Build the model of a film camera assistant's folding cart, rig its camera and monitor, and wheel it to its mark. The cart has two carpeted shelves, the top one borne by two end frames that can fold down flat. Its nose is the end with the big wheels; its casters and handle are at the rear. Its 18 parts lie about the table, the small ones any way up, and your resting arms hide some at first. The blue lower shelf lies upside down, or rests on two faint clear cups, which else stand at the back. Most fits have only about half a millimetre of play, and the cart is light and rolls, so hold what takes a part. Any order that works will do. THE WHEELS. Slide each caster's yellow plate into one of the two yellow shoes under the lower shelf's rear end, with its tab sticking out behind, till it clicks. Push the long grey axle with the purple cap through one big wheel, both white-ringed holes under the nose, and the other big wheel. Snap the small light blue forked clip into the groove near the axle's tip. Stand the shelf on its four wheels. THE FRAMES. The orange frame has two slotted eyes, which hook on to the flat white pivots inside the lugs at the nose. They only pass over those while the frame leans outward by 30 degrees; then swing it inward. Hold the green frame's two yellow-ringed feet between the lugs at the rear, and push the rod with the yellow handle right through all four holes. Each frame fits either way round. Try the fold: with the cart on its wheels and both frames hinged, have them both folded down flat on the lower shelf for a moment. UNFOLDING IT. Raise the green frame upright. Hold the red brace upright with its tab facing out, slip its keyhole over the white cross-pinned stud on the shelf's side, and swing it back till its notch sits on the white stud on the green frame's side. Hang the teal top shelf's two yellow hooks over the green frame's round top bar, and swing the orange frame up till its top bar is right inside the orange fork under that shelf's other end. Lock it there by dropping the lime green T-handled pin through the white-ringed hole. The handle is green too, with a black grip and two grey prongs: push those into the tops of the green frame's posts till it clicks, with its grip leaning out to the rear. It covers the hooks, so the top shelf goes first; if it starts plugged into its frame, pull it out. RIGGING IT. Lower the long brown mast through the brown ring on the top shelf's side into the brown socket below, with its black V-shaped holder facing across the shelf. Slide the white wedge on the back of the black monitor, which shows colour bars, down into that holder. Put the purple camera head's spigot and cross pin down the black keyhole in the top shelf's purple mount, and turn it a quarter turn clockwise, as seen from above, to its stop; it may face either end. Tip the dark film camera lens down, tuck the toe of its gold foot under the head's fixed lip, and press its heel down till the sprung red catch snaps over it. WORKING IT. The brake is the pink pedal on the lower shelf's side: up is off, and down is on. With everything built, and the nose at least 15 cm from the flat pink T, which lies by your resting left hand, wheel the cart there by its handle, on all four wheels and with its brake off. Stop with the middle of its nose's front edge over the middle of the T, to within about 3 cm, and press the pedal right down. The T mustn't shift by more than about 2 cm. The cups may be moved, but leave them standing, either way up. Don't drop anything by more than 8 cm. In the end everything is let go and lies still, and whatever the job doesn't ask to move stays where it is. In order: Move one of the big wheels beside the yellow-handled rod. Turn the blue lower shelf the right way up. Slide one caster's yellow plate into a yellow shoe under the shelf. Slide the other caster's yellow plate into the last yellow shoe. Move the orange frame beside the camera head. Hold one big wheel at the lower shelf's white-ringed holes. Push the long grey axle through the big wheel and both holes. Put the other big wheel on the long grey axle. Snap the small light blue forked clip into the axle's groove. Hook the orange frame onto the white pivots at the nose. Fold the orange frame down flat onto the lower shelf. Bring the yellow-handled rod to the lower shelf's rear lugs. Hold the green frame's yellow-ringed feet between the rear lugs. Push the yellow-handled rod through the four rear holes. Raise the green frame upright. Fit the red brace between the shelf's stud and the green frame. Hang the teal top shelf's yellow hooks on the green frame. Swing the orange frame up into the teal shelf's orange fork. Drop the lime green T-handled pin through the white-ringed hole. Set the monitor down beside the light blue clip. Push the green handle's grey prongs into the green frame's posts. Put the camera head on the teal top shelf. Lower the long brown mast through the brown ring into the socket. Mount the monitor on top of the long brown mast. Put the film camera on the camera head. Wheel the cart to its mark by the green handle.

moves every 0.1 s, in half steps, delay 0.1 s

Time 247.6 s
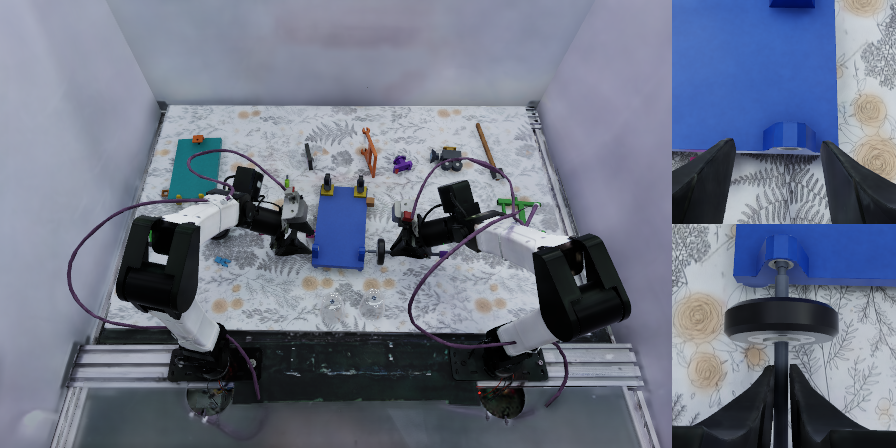C560 R530718353413550504505501600008 L489714358590542495495500400047

L517530492
L517532492
L512530492
L508526492
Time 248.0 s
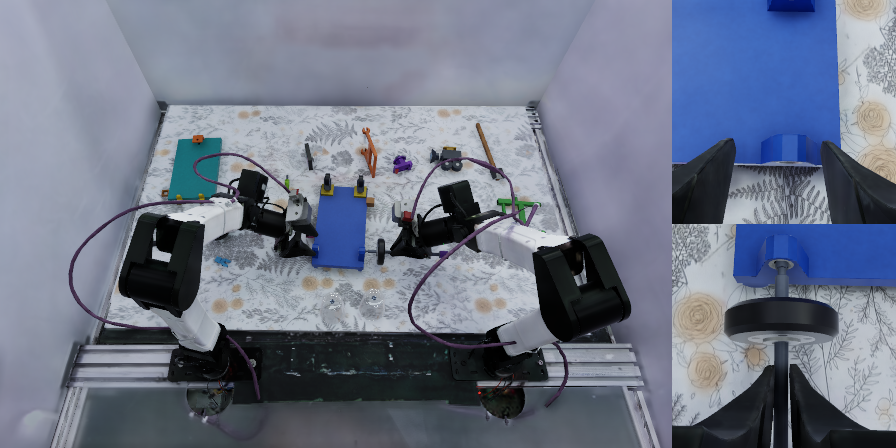C560 R530718353413550504505501600008 L491716358591542495494500400047

L505522493
L503520493
L502520490
L501520492
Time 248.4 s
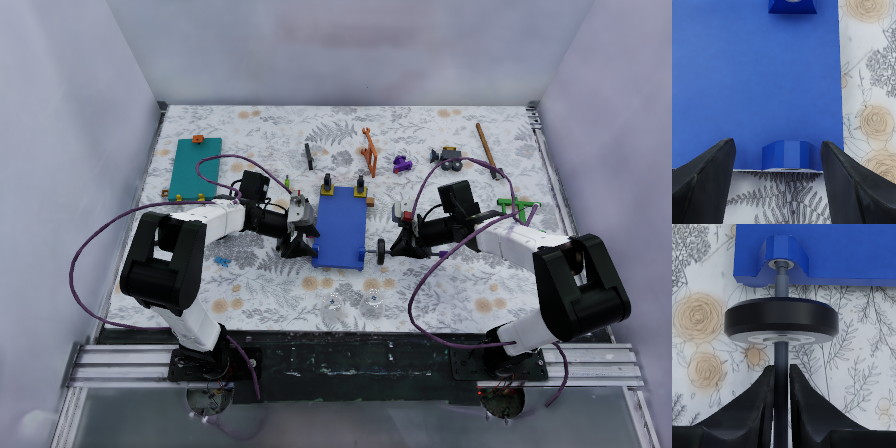C560 R530718353413550504505501600008 L492717357591541495494500400047

L500514496
L497508501
hold
hold
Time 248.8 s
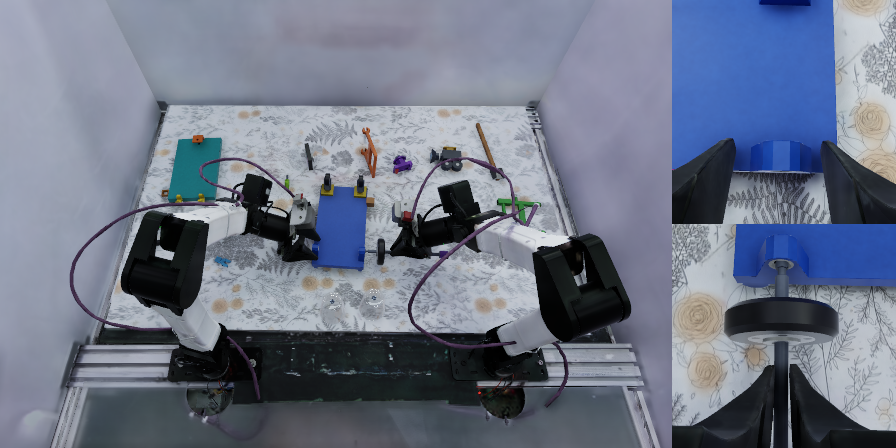C560 R530718353413550504505501600008 L492719357590543495495499400047

hold
hold
hold
L500498500501502498460
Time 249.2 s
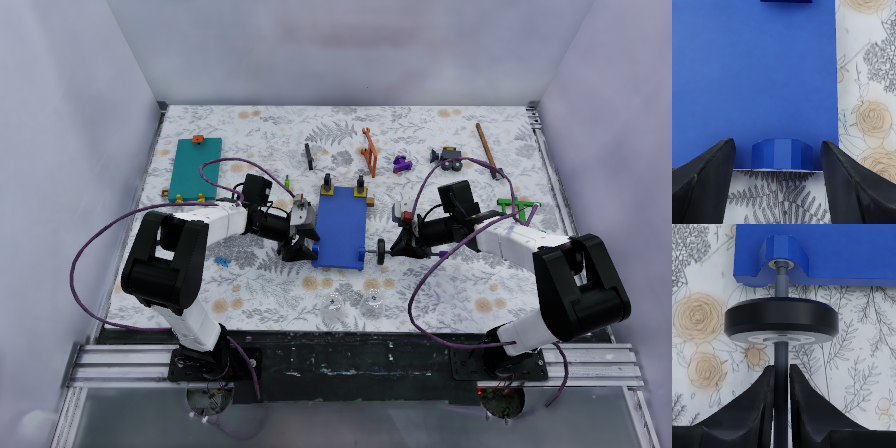C560 R530718353413550504505501600008 L492719357590544495495499400047

L500498500501502498460
L500498500501502498464
L500498500501502498470
L500498500501502498470
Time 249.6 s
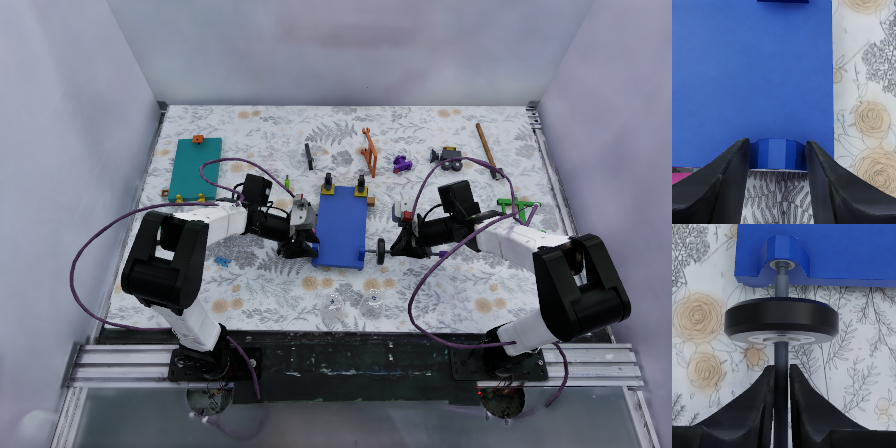C560 R530718354413550505506501600008 L492719357590544495495498400031

L502498501501502498470
hold
hold
hold
hold
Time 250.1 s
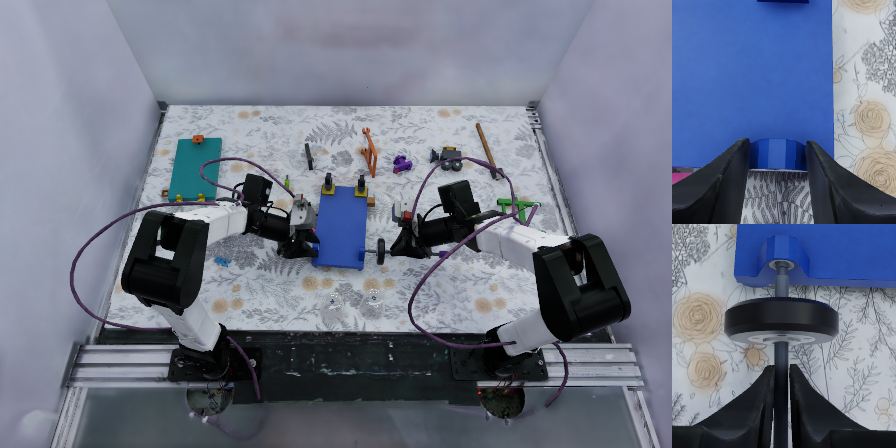C560 R530718354413550504506501600008 L492719357590543494494499400031

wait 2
R494500499
R487500501
R487500501
R482500501
R479500504
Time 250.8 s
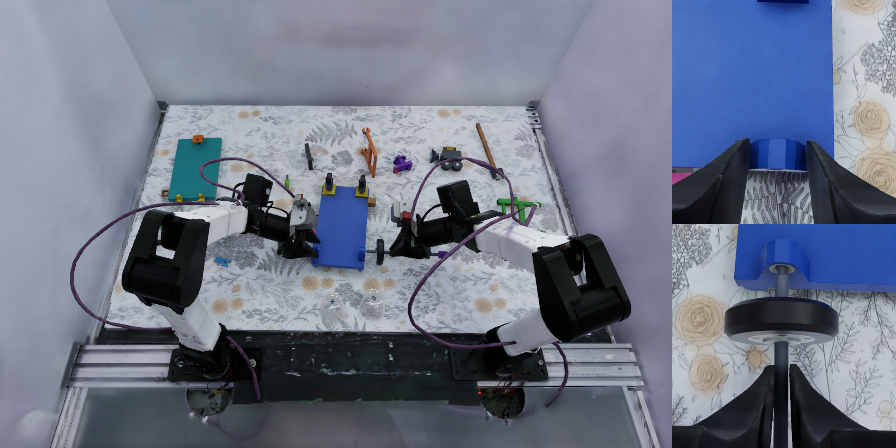C560 R529718353413550504505501600008 L492719357590543493493499400031

R481502503
R485502504
R489502504
R492502503
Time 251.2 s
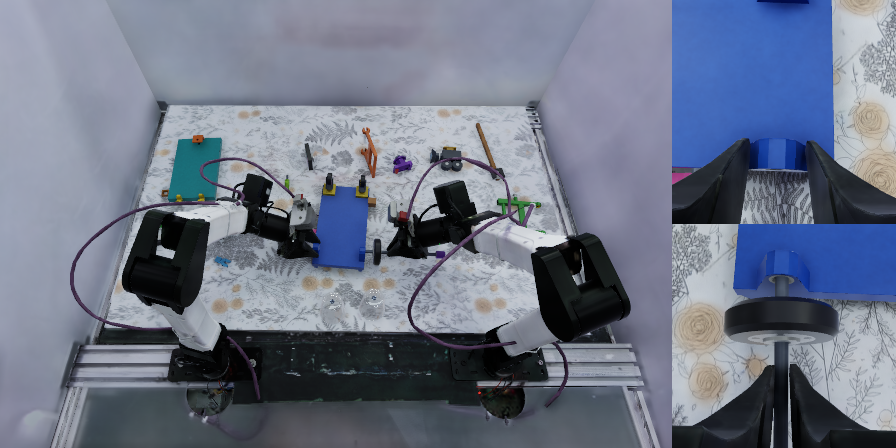C560 R528718353413550504505501600008 L492719357590543493493499400031

R492502503
R492502503
R494502504
R497502503
